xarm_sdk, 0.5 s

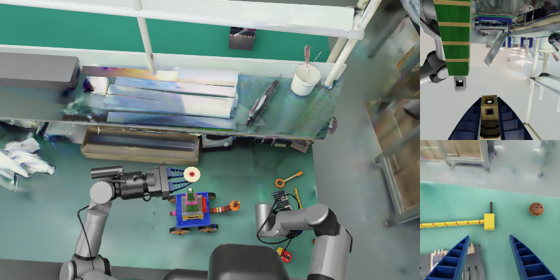R 331 -353 40, 16 -70 -70, -98 -18 -3, 54. L 382 120 424, 25 -96 -13, 97 26 -6, 20. Camera 57 56 1356, 45 1 -89, 6 -100 2
right.set_servo_cartesian([331.3, -352.9, 40.0, -177.2, -45.3, -81.3])
right.set_gripper_position(451)
left.set_servo_cartesian([381.9, 120.2, 424.5, -156.1, 81.9, 128.5])
left.set_gripper_position(164)

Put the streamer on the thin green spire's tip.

right.set_servo_cartesian([331.4, -352.9, 40.1, -177.2, -45.3, -81.4])
right.set_gripper_position(457)
left.set_servo_cartesian([348.5, 121.7, 413.0, 31.3, 89.6, -50.9])
left.set_gripper_position(57)
